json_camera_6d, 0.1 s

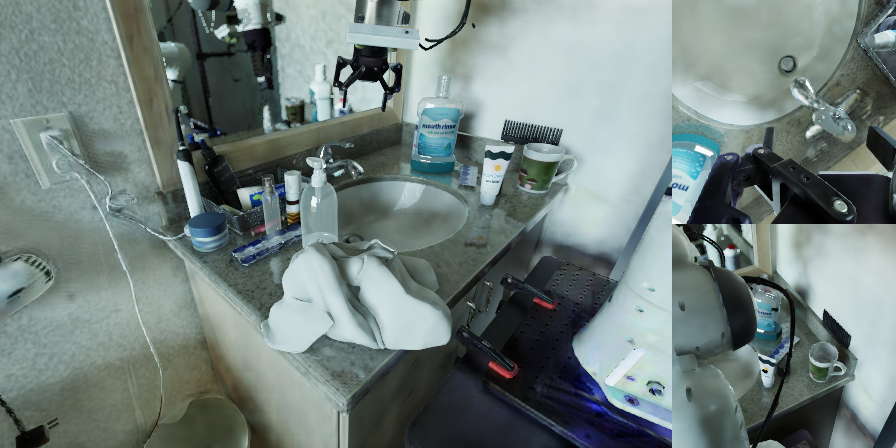R 64 -268 794, -9 81 58, -100 -7 -5, 87. Camera 382, 0 -86 -51
{"arm": {"position": [0.064, -0.268, 0.794], "rotation": [0.003, 0.585, -0.811, -0.996, -0.069, -0.053], "gripper": 0.087}}

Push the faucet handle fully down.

{"done": true}
